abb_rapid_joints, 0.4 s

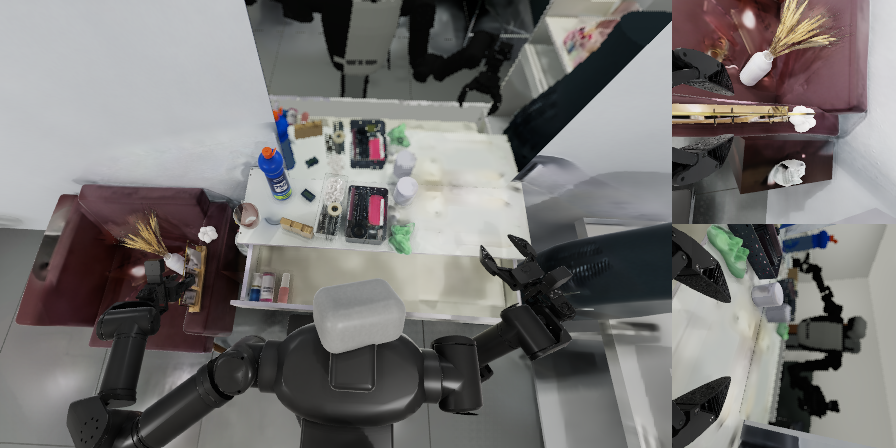R joints -1 -9 -58 -138 10 55 91, 377 -436 126, 88 39 -26, 40 -92 0, 92. L joints 72 50 57 -111 63 40 -8, 252 616 -129, 54 8 -84, 8 -100 -5, 51. Camera 58 32 1018, 36 2 -93, 6 -100 0
T_ROB_R: MoveAbsJ [-0.9,-9.0,-57.9,-137.5,9.6,55.0,90.9], vmax, fine, tool0;
T_ROB_R: g_MoveTo 92.4;
T_ROB_L: MoveAbsJ [71.6,50.5,57.1,-110.9,63.4,39.6,-8.5], vmax, fine, tool0;
T_ROB_L: g_MoveTo 51.4;

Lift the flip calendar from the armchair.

T_ROB_L: MoveAbsJ [67.9,53.9,51.3,-106.5,63.4,36.9,-7.1], vmax, fine, tool0;
T_ROB_L: g_MoveTo 49.6;
